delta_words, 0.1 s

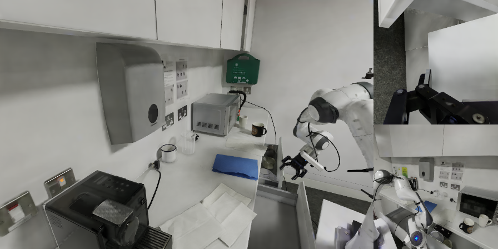R 617 702 947, -63 77 -9, -75 -57 34, 88. Camera 601, 0 36 93, 100 1 0

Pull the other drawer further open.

R right 58 down 1 near 16 cw 1
